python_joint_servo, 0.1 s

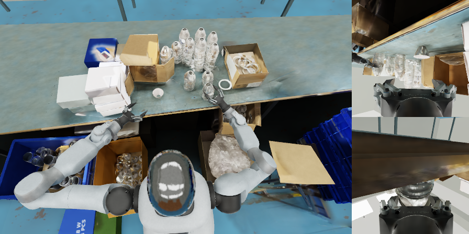R joints -27 46 -17 59 -114 -41 39, 667 -238 102, 70 64 33, -64 76 -11, 74. L joints 136 6 -85 -116 98 5 -9, 522 185 151, 72 -64 -27, 66 75 -5, 93. Camera -48 -19 1166, 44 0 -90, -4 -100 -2
right.servo_j([-0.466, 0.796, -0.291, 1.035, -1.991, -0.719, 0.677])
right.gripper.move(0.074)
left.servo_j([2.373, 0.111, -1.483, -2.026, 1.716, 0.091, -0.165])
left.gripper.move(0.093)

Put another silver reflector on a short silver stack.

right.servo_j([-0.508, 0.827, -0.200, 1.029, -2.045, -0.694, 0.694])
right.gripper.move(0.094)
